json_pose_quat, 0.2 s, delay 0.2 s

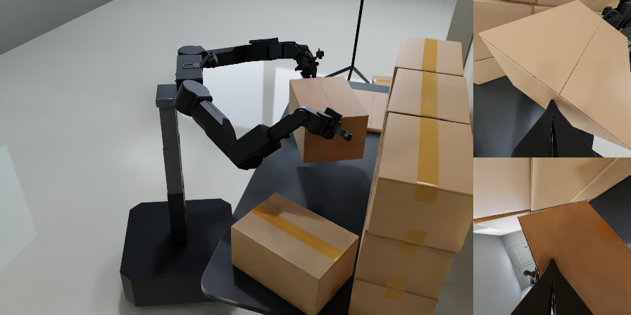R 659 -443 420, 66 62 -43, -43 -16 -89, 0. L 654 -57 409, 27 -75 -61, -82 -51 27, 0. Base. Camera 152 -1908 1297, 7 82 -56, 100 -8 0
{"right": {"position": [0.659, -0.443, 0.420], "rotation": [0.510, -0.743, 0.401, -0.166], "gripper": 0.000}, "left": {"position": [0.654, -0.057, 0.409], "rotation": [0.315, 0.810, -0.383, 0.313], "gripper": 0.000}, "base": [0.000, 0.000, 0.000]}

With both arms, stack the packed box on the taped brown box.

{"left": {"rotation": [0.315, 0.810, -0.382, 0.313]}, "base": [-0.003, -0.018, -0.039]}
